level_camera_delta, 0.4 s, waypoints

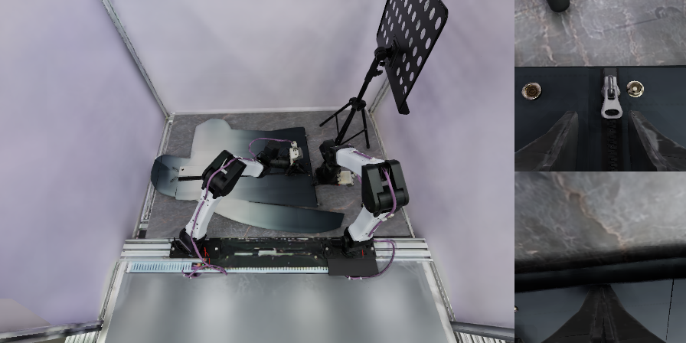R 230 916 453, -4 100 -2, -10 -3 -99, 0. L 179 905 527, 97 25 1, 2 -2 -100, 26. Camera 944, -3 87 50, 100 3 0

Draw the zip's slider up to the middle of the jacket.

R509505495498501496500 L512505499500502500501
